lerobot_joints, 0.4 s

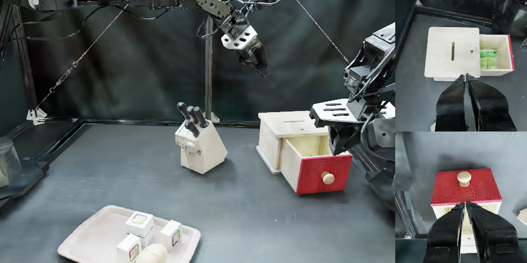R joints 15 -28 50 -18 70 -77, 15 -276 125, 28 5 -96, -17 99 0, 0. L joints 15 25 -26 2 46 -3, 157 -138 249, 19 -68 -71, -96 -27 0, 0. Camera -583 -35 416, 92 6 -40, 7 -100 0
{"right_j1.pos": 15.5, "right_j2.pos": -27.7, "right_j3.pos": 50.2, "right_j4.pos": -17.5, "right_j5.pos": 69.9, "right_j6.pos": -76.8, "right_grip.pos": 0, "left_j1.pos": 14.8, "left_j2.pos": 25.0, "left_j3.pos": -26.3, "left_j4.pos": 1.7, "left_j5.pos": 46.2, "left_j6.pos": -3.0, "left_grip.pos": 0}

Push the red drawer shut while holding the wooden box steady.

{"right_j1.pos": 27.2, "right_j2.pos": -21.3, "right_j3.pos": 53.9, "right_j4.pos": -22.5, "right_j5.pos": 65.1, "right_j6.pos": -61.8, "right_grip.pos": 0, "left_j1.pos": 17.3, "left_j2.pos": 36.4, "left_j3.pos": -36.7, "left_j4.pos": 0.2, "left_j5.pos": 44.7, "left_j6.pos": -1.1, "left_grip.pos": 0}
